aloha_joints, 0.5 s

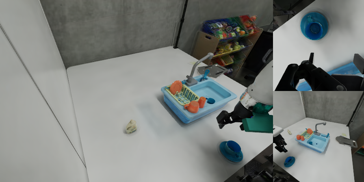R joints 22 11 -19 -160 -19 173 57, 380 19 150, 5 -9 -99, 56 82 -5, 84. Camera 285 537 640, 66 -36 -66, -47 -88 2
[0.380, 0.198, -0.334, -2.794, -0.334, 3.014, 1.003, 0.95]

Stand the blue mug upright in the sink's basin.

[-0.063, 0.328, -0.031, -2.854, -0.203, 3.168, 0.665, 0.95]
